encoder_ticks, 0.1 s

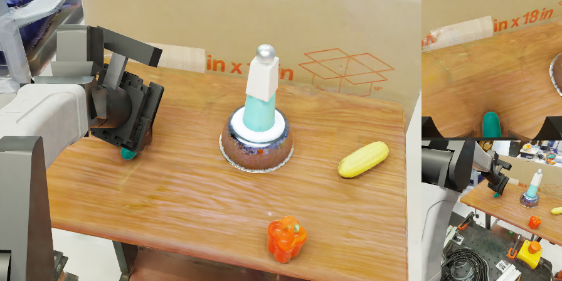R joints 15 133 102 -17 20 21, 560 110 20, 69 -16 -71, -23 -97 -1, 46. Camera 80 -147 639, 62 17 -77, 27 -96 0
2222,3562,3204,1856,2271,2288,46

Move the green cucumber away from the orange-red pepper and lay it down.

2228,3534,3180,1851,2278,2290,45
